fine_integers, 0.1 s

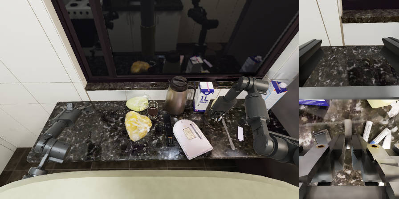R 646 -408 39, 17 0 -99, -4 -100 0, 9. L 651 403 161, 91 3 -40, 3 -100 0, 78. Base. Camera 118 -2 795, 67 0 -75, 0 -100 0
64631,-40798,3936,31286,-573,2640,897,65099,40253,16077,-26166,-439,-17067,7760,0,0,0

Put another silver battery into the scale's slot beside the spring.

64690,-40725,5183,31284,-570,2678,462,65092,40251,16073,-26168,-432,-17052,7760,-22,8,-4
